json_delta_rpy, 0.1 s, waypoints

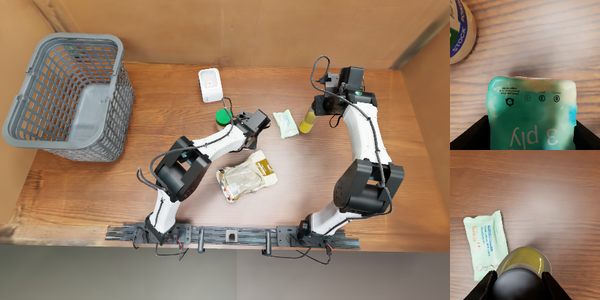R 439 -295 184, 49 6 -87, 7 -100 -2, 32. L 358 -31 54, 38 -3 -93, -10 -99 -1, 52. Camera -41 38 943, 37 0 -93, 2 -100 1

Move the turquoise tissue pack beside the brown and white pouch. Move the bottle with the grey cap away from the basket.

{"right": {"position": {"x": 0.3, "y": -22.7, "z": 13.1}, "rotation": {"roll": -0.7, "pitch": -4.0, "yaw": 0.0}, "grip": 0.26}, "left": {"position": {"x": 11.8, "y": -14.3, "z": -6.1}, "rotation": {"roll": 0.4, "pitch": -0.4, "yaw": -2.1}, "grip": 0.46}}
